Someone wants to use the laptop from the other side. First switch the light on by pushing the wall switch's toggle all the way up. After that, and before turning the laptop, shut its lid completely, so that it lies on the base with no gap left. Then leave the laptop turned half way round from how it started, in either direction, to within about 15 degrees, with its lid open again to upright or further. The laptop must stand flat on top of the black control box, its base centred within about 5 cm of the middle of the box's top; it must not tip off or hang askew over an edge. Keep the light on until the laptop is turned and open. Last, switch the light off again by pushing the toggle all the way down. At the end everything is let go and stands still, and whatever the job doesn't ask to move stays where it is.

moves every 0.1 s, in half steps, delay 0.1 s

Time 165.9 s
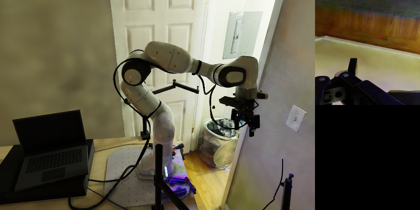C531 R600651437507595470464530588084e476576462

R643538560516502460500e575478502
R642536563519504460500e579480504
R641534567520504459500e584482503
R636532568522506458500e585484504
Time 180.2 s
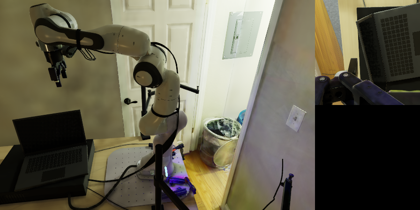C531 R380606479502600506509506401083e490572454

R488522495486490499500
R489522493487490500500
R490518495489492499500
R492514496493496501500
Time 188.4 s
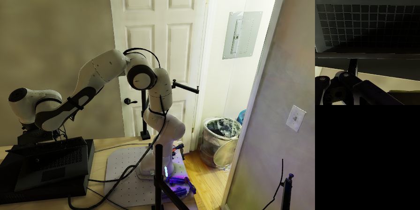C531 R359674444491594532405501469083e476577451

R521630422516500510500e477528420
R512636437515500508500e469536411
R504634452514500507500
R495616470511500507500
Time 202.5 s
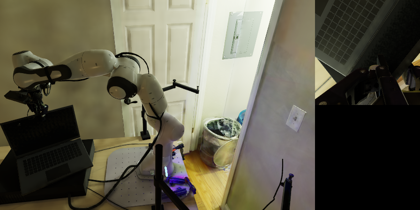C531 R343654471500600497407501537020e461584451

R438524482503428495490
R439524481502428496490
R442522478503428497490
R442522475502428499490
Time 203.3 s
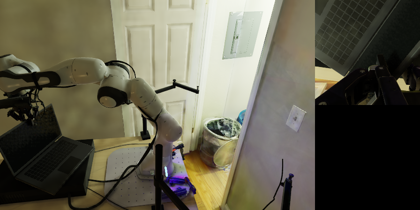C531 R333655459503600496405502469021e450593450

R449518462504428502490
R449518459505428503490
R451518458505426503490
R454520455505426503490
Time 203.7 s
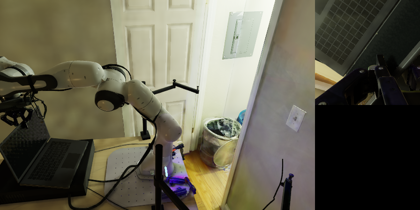C531 R330655452504600497421501439021e447597449

R461520454504426502490
R466522453504426502490e462552480
R471522454504426502490e471542475
R476522450504426505490
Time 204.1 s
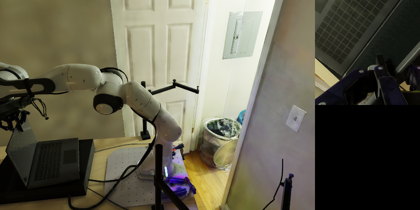C531 R328655444504600499447501415022e444600448

R482520447504426505490
R486520446502426506490
R489518449502426506490
R493518451502426506490
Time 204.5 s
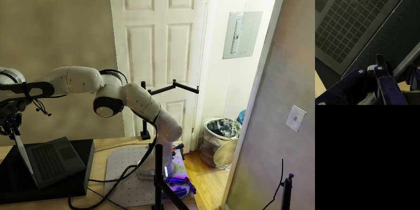C531 R329655436505600500479501402023e444600445

R497518450501426507490
R500518450500426506490e522488471
R504516452498430507490e526482472
R504514452496432508490
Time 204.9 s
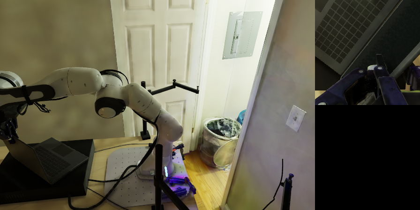C531 R332655430505600503514503401023e447599442

R502514456495440510490
R502514459495448510490
R501514465496456508490
R500516469496462508490
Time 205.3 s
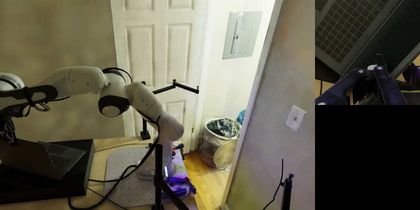C531 R335655426504600504540502408023e450596439

R494518474495472507490
R489518478495480507490
R485518479496486508490
R483518477496488508490
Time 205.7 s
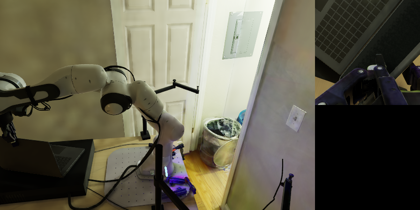C531 R337655425504600504548502412023e453594439

R482520476498490507490
R481520474498490507490
R479518476498490507490
R479514478497492505490
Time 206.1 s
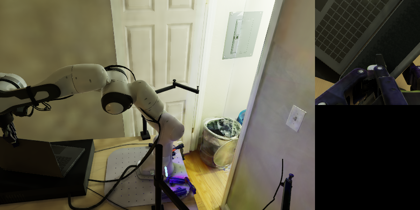C531 R337656425503600504550502413023e453594439

R480512480497494505490
R480508483497494505490
R480508483497496505490
R481508484497496505490
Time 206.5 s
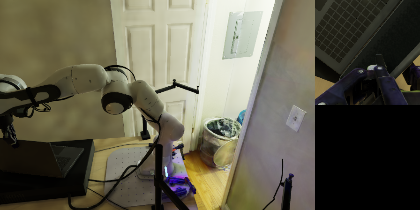C531 R337656424503600504551502414023e453594439

R481506487497498505490
R487504488497494505490
R492504488498490504490
R501502486498482504490
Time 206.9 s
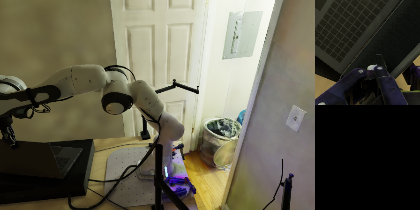C531 R336657423502600504553502415023e454594439

R511500485498474504490
R525498486498468504490
R538496486498462501490
R548494491498462501490e554458504
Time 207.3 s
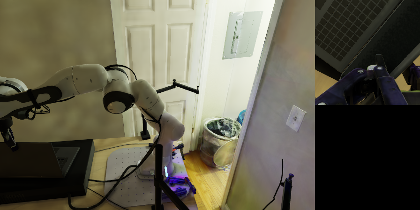C531 R337658421500600503564503423023e455592439

R554494496500462500490e556458507
R551494501500468500490
R548496504500472500490
R542498509499478498490
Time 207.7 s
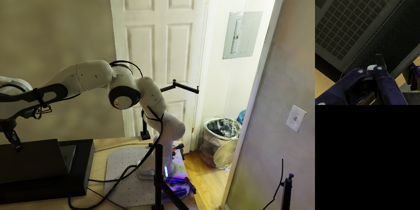C531 R341658419498600503576503435024e460588439

R537498510500482497490
R529506509502490499490
R522514507
R518522506
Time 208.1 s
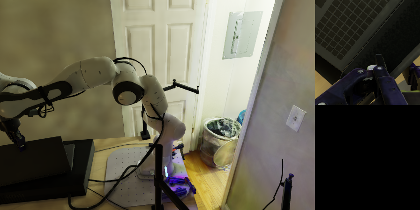C531 R345657420498600502582503443024e464585441

R516530507
R513534510
R513536510
R515534503506500498490
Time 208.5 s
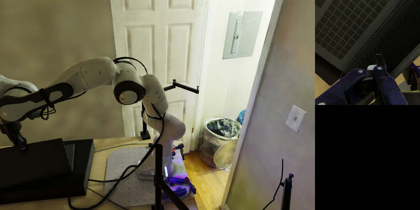C531 R346660419497600502583504444024e465585441

R516534494512502498490
R520536483518502500490
R521538475523502502490
R520538480518502500490
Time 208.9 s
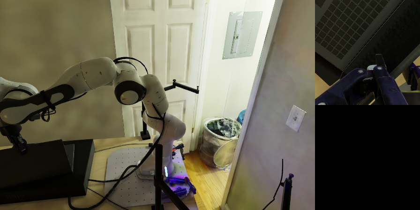C531 R346661417496600505583507445024e466584440

R516536491514502498490
R513536500507502496490
R511536504506504495490
R512536505506504495490
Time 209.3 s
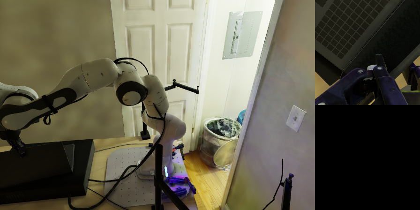C531 R347661415494599510583511445024e467584438

R512536505506504495490
R512536505506504495490
R511534507506504495490
R511534507506504495490
R509534508505504493490
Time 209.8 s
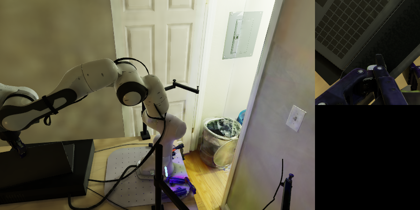C531 R347661415493599511583512445024e467584438

R511534509503504495490
R511534509503504495490
R511534509503504495490
R505504506502502496540
R501474502499500498540
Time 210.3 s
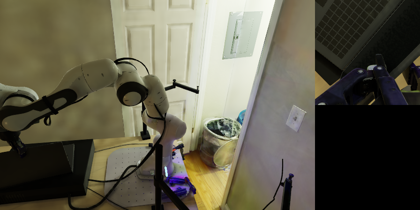C531 R347661414493599511583512445024e467584438

R513454502499500498540
R528436508499504498540
R553418526499518496540
R576406543498530491533
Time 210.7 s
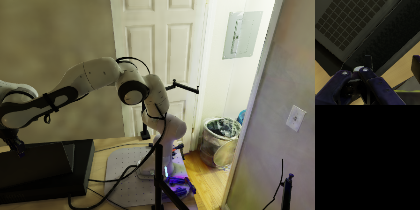C531 R346657412490599510585513449051e468584438

R589398577495548488524
R594398604494562487515
R594400633493572485506
R593404647491576484500
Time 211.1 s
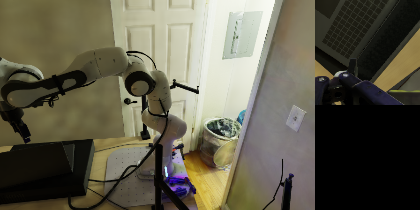C531 R355640421493599509575511435084e475578446

R589410655491576484500
R584414657493574485500
R574422658493572485500
R565426657494570484500
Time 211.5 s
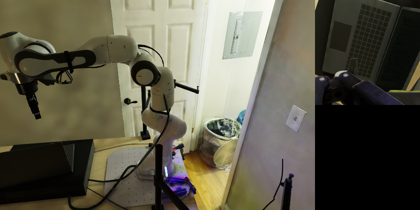C531 R364625444498600505551505414084e481574457

R551438643496564485500
R541448628497558484500
R532464596498548486500
R525474570498540486500
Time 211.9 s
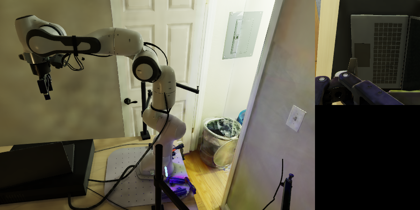C531 R369615466501600501529500404084e484573464

R518486540500532487500
R516494518501524486500
R514500507502520487500
R514502504502518487500
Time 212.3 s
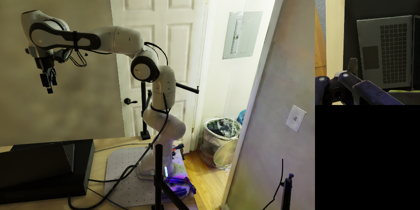C531 R370612472502600499521499402084e483573465

R514502504502516487500
R517500504501516489500
R515500505499514490500
R512500505501510492500
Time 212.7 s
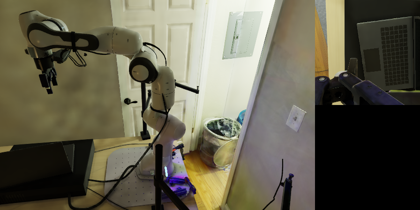C531 R371613472504600500516499401084e482574464

R508500504500506494500
R504500502
hold
hold
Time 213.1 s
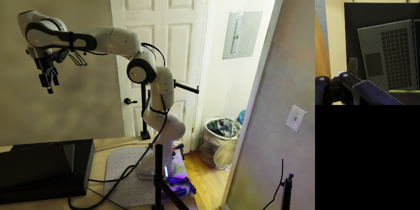C531 R372613473507600500513499401084e480574463

hold
hold
R502500521498502501460
R505498543498506501460
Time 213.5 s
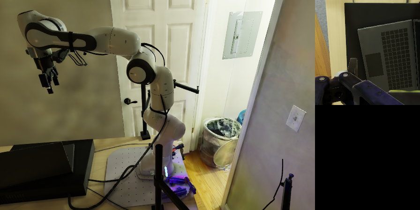C531 R372613473507600500512499401082e480574463

R509498579498514501460
R516498605498520501460
R526498638498528501460
R534498660498532504460
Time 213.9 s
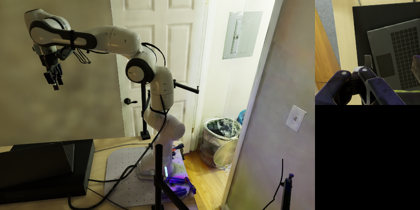C531 R373612485507600500503500400047e480574465

R546498678498538504460
R555500689498540504467
R568500691498542504477
R575502691498544504486
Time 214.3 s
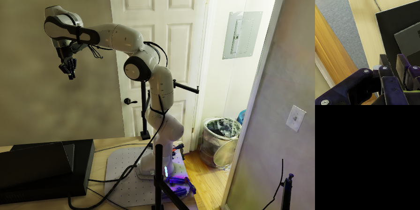C531 R381611514506600498481499402009e481574470

R585506687500546503500
R594508685501546502500
R606512678503546500500
R615514673504546499500
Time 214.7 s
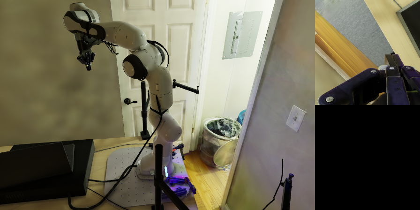C531 R396611543503600495455497411000e482574475

R627516665504546499500
R637518659504546499500
R650520648504546499500
R660522639504548499500
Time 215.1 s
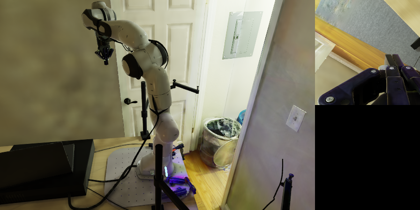C531 R417611567502600495433498426000e483575479

R673522623504548499500
R680524610503550500500
R688528598503550500500e555492522
R691530589503552500500e551494520
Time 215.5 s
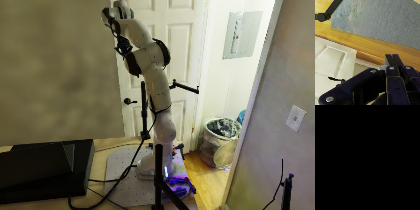C531 R445611585502600496416499446000e486575483

R698532579503550500500
R700532572501550502500
R705534562501550502500
R707536555503550500500
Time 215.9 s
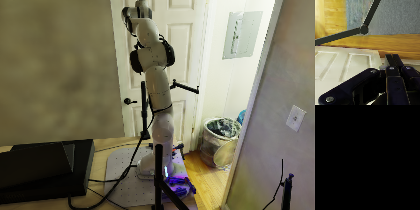C531 R476611597501600497404499471000e491575486

R709538543503550500500
R710540531503548497500
R713542513503546497500
R714544499500544497500
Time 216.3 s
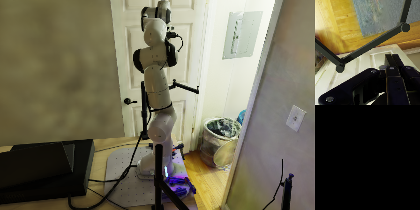C531 R509612601499600498400499497000e495575490

R714546481502544499500
R717548471502544499500e536502511
R715550459502544499500
R712552454502544499500
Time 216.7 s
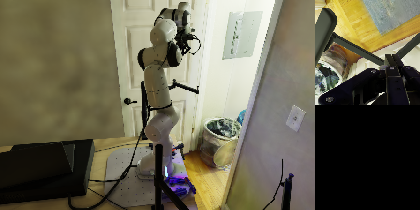C531 R541614598500600499403500522000e500576492

R709554441502544499500
R706554430502542499500
R698556416500540497500
R694556404502538496500
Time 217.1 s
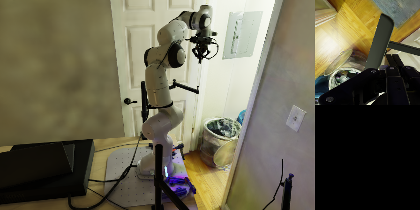C531 R573617587500600500411500546000e505576494

R688558391502536496500e539500496
R682560380503536497500
R674564368503536497500
R668566360503536497500
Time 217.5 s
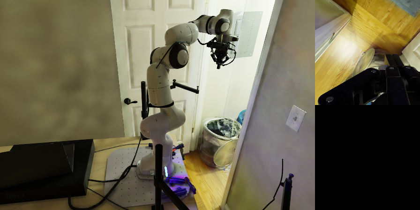C531 R601621570502600501423501564000e511577494

R659574357503532497500
R653580352502530496500
R643586344500528494500
R635590341500528494500
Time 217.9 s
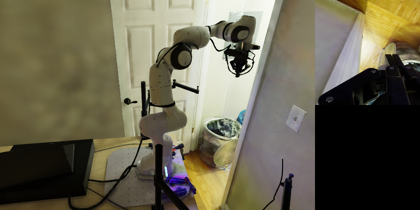C531 R623626551504600502436501577000e516577493

R616582331504528489500
R601572320507528484500e514482436
R572556334510524481500e489474425
R540550374511514485500
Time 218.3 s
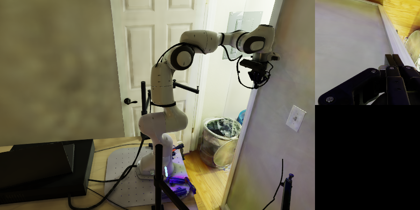C531 R645633520513599502453504588000e520577491

R526554379514514483500
R526560370514516480500
R528564350513520476500
R529566342512522474500
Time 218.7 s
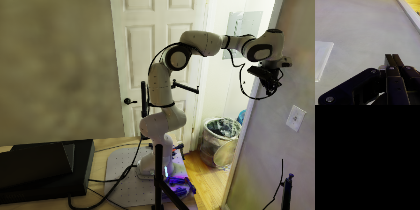C531 R653631500525596509464501593000e516574485

R528570345509522474500
R535586371506516479500
R540602398503508485500
R537610432502500490500
